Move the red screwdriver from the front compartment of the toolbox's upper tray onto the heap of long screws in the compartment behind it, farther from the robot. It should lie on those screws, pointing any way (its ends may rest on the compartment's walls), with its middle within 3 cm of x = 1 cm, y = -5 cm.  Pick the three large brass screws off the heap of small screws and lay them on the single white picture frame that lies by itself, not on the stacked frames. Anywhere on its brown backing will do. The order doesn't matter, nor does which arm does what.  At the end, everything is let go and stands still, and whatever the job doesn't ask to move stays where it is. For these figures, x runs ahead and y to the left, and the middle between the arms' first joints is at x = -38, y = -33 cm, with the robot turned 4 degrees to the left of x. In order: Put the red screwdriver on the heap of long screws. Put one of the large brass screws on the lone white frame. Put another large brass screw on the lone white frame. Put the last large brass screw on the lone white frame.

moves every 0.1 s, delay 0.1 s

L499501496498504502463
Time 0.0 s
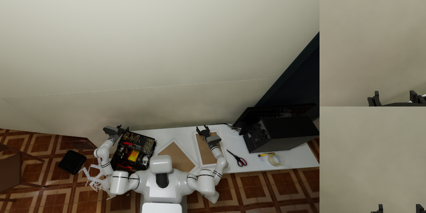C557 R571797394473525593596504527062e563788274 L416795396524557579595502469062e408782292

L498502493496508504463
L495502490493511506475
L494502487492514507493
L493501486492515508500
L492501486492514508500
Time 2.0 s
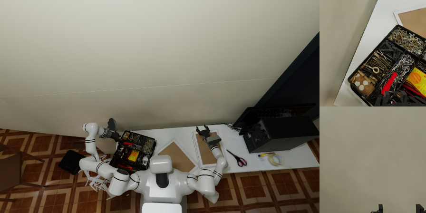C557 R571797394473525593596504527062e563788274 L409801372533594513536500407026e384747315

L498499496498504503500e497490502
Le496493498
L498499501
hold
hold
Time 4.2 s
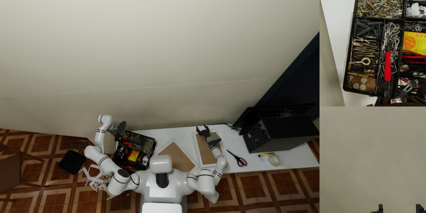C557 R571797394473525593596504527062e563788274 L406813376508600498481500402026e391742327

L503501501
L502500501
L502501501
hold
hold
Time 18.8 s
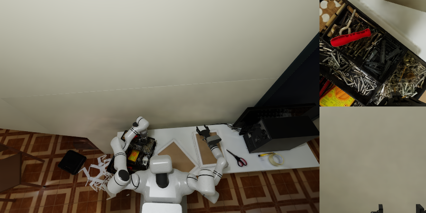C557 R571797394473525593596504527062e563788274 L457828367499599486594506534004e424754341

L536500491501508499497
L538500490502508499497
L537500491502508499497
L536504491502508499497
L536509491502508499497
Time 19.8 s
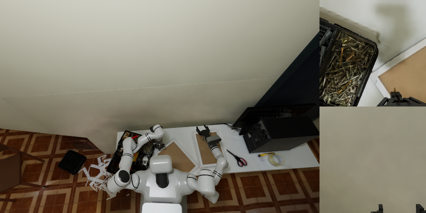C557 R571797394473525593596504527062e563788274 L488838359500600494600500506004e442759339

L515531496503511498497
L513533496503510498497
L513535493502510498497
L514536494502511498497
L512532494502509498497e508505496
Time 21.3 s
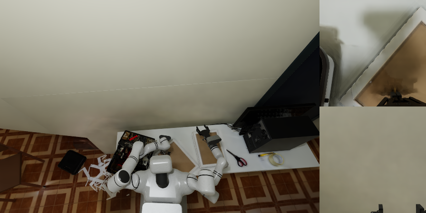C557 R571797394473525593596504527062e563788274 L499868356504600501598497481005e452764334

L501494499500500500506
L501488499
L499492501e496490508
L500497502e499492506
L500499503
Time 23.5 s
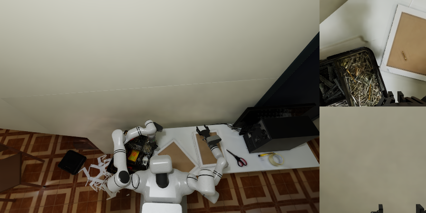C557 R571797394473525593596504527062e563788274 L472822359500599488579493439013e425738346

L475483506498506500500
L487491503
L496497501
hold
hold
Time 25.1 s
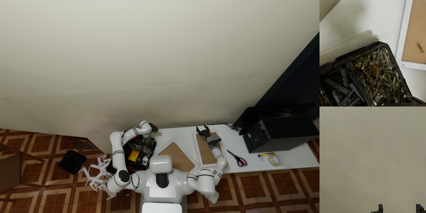C557 R571797394473525593596504527062e563788274 L462835363499599486574492433012e421744344

L500505498499500500495
L499505498
L498504499
L498504499500500501495
L498504499500500501495
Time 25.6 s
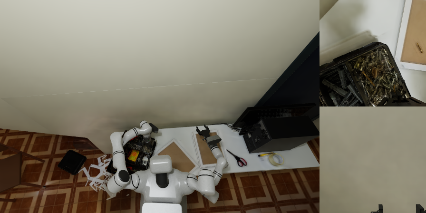C557 R571797394473525593596504527062e563788274 L463836362499599485574491433005e421744344

L498504499
L498504499
L498500500
L498497500
L498489501
L499482502
L501481504
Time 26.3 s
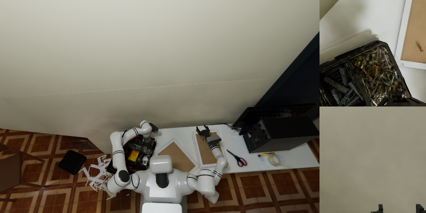C557 R571797394473525593596504527062e563788274 L462833362498599485574491433004e421743344

L500483503
L500490502
L500496501
hold
hold
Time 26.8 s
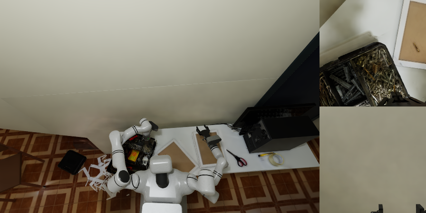C557 R571797394473525593596504527062e563788274 L463828363498599485574491433004e421740345

L514499497501497500496
L528498493502495499496
L539502489502497498496
L539505490503496499496
L539507489503496499496
L525505492
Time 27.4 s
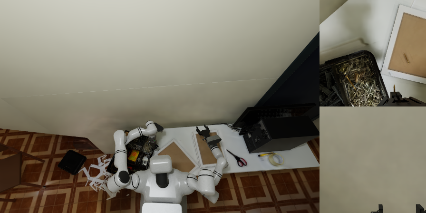C557 R571797394473525593596504527062e563788274 L476829360500599490580494441004e428742346

L522512492501498499496
L524520493502494500496
L531524489502495499496
L521515492501498499496
L517519493501497499496
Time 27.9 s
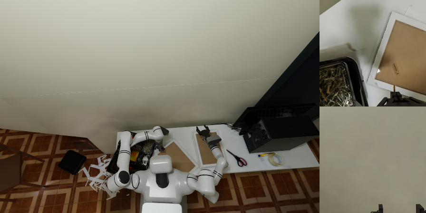C557 R571797394473525593596504527062e563788274 L488836356502600493585494447004e436747345

L517527496503495499496e513520492
L521533491502495499496e516524489
L514523491500497499496
L514523492501497499496
L516528495502495499496
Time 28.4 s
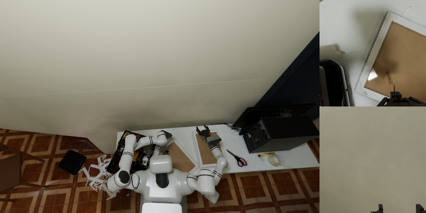C557 R571797394473525593596504527062e563788274 L496847355504600498588495453004e442754342

L520533490501495499496
L514522492501496499496
L511521493
L510523496500498500496e516503494
L510523494e517502494
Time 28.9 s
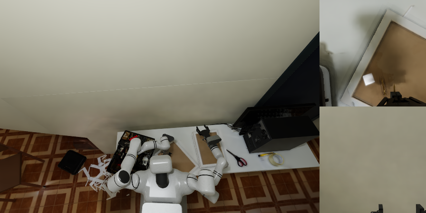C557 R571797394473525593596504527062e563788274 L502859353505600501591495460004e449759338

L511517496
L508515496
L505513496
L504511496
L503508497
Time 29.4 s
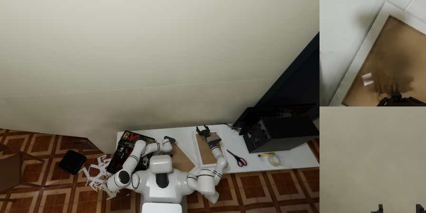C557 R571797394473525593596504527062e563788274 L505867352505600501592495461004e455761335

L503504497500500500514e504495502
L502501498501500500508e502493504
L501493502501501500505
L499488502
L499491501
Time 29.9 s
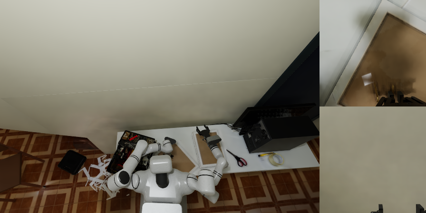C557 R571797394473525593596504527062e563788274 L506867351505600501592495460012e456760335

L500496501
hold
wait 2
L495487502500499500500
L490474504499498500500
L478464513498497501500
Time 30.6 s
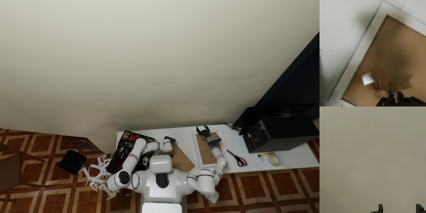C557 R571797394473525593596504527062e563788274 L505861351505600500592495461012e452756339

L468460519497495502500
L462458523497494502500
L462458522497494502500
L461458521497493503500
L462458521497494503500
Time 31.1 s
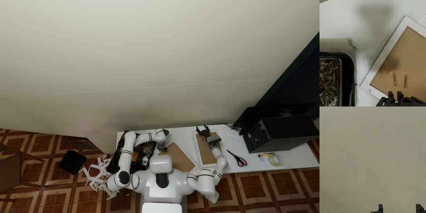C557 R571797394473525593596504527062e563788274 L490842359503600494595496469012e440746345

L461460522497494502500
L460461523497493502500
L457465524497493503500
L458467523497493502500
L466474518498494502500
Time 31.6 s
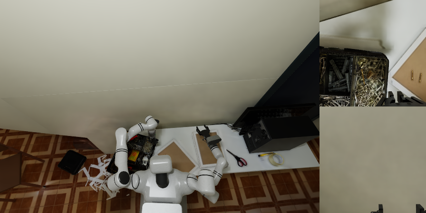C557 R571797394473525593596504527062e563788274 L471823369500599488598498479012e430734348

L474480515499495502500
L488490507
L496497503
hold
hold
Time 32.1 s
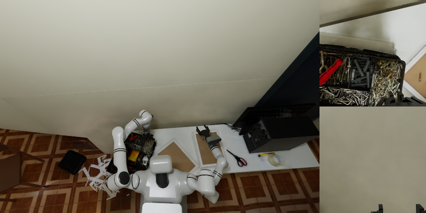C557 R571797394473525593596504527062e563788274 L463817374498599486599499484012e427730348

L497511500
L495523499
L491534497
L492538497499501500500
L494527497
L497522496
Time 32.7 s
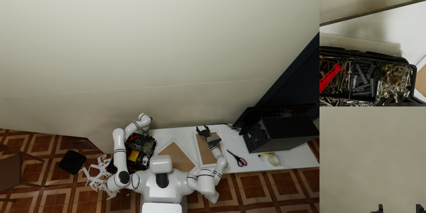C557 R571797394473525593596504527062e563788274 L460828374499599486599499483012e426736347

L498521497
L498518496
L500511497
L500508498
L499508498
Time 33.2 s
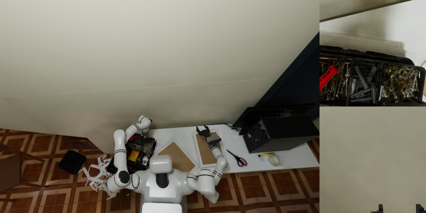C557 R571797394473525593596504527062e563788274 L460835373499599486599499483012e426740346

L499508498
L499508498
L499506498
L499505498
L499504498
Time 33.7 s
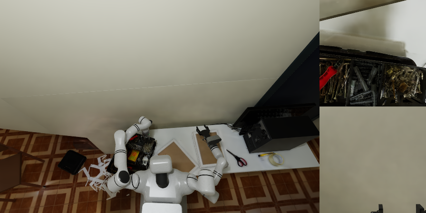C557 R571797394473525593596504527062e563788274 L460838373499599486599499483012e426741346

L499504498
L499504498499500500488
L499504498499500500488
L500503498
L500503498
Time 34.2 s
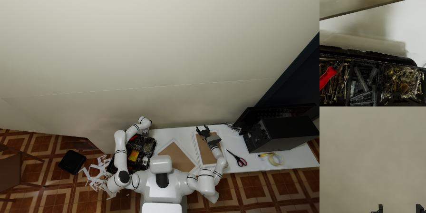C557 R571797394473525593596504527062e563788274 L459838373499599486599499483003e427741346

L500499499
L500495499
L500488500
L500481503
L500480505
L500482505
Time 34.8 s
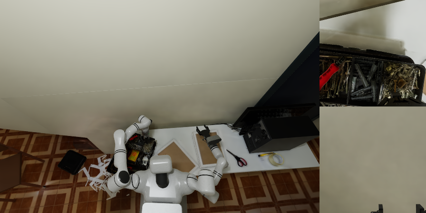C557 R571797394473525593596504527062e563788274 L459834373499599485599499483003e426740347

L500489503
L500495502
hold
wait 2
L513499494501500499498
L526499487
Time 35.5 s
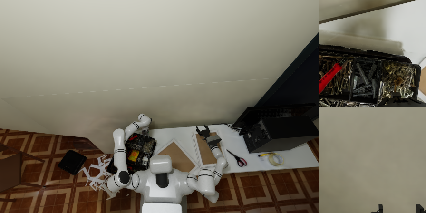C557 R571797394473525593596504527062e563788274 L460830373499599486599499484003e426737347

L534499483502501498498
L535500482502502498498
L534500482502502498498
L521501489
L521505488502502499498
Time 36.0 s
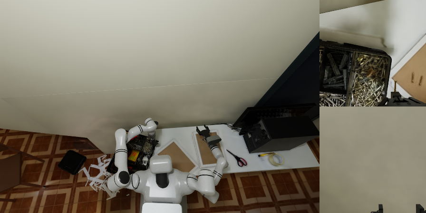C557 R571797394473525593596504527062e563788274 L476829365502599489599496484003e430738347

L526509486
L535510480501502498498
L522507487
L519513488502502499498
L521520489503501499498
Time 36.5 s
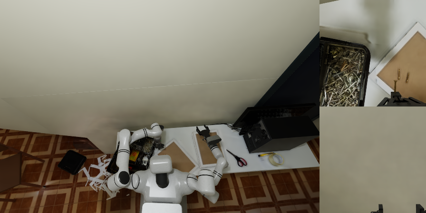C557 R571797394473525593596504527062e563788274 L486833360503600493599496485003e436742347

L529523482502502498498e517522494
L519515488e511517495
L517519486501501498498
L518525489
L522530484502501498498
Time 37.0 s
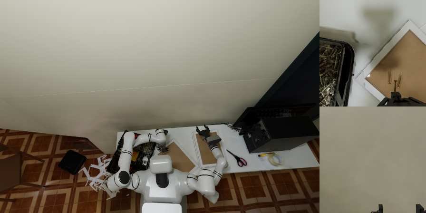C557 R571797394473525593596504527062e563788274 L495842355505600496599494484003e441748345

L516519489
L515519488
L518525490502500499498
L522530486502501498498
L521529485
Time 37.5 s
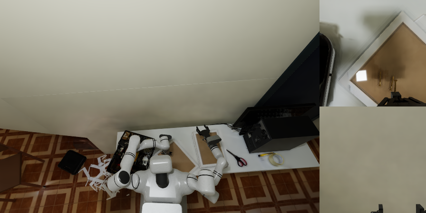C557 R571797394473525593596504527062e563788274 L504854351508600500598492484003e447754341

L515527488501500499498
L511522491
L508518492e513502495
L506515495e512499497
L506512498
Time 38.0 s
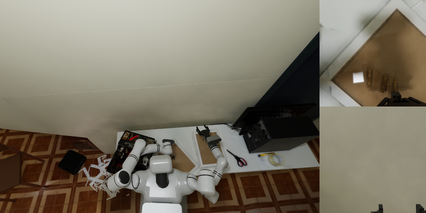C557 R571797394473525593596504527062e563788274 L510865346509600501598491484003e454759336

L505510497
L503508496
L502504497500501500514
L500501498500501500510
L500495498500500500507e500490506
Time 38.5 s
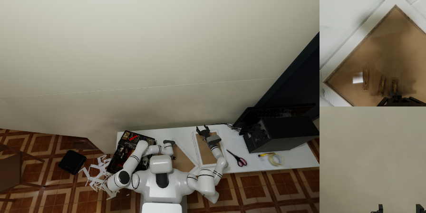C557 R571797394473525593596504527062e563788274 L511868346509600501598491483008e457760335

L499489499e498486510
L500490504
L499496503
hold
hold
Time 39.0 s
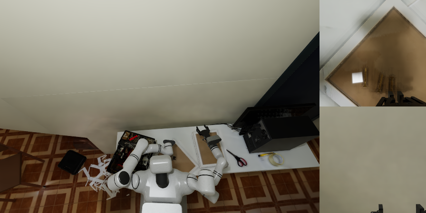C557 R571797394473525593596504527062e563788274 L511865345510600501598491484012e457756337

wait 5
L499487500500501501500
L499473500499500503500
L501458502499500504500
L501451503500500505500
L501457503500501504500
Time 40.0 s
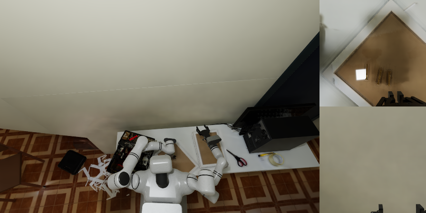C557 R571797394473525593596504527062e563788274 L510854345504600500599496484012e458750340

L501467503500501503500
L500483502
L501494501
hold
hold
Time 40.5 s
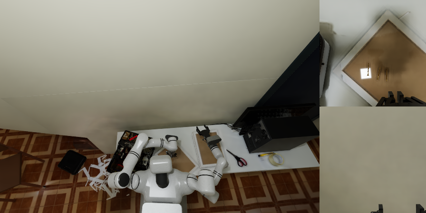C557 R571797394473525593596504527062e563788274 L510843346501600500599499483012e459743342

hold
hold
hold
hold
hold
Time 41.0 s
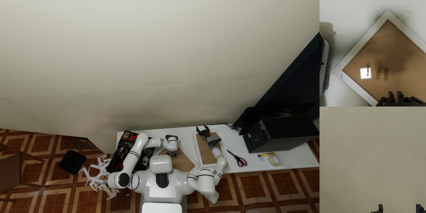C557 R571797394473525593596504527062e563788274 L510843346501600500599499483012e459743342

hold
hold
hold
hold
hold
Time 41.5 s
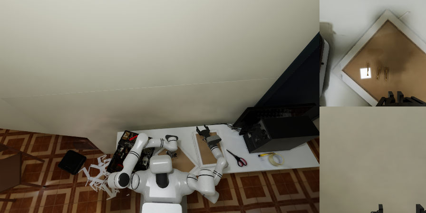C557 R571797394473525593596504527062e563788274 L511843345501600500599499483012e459743342

done
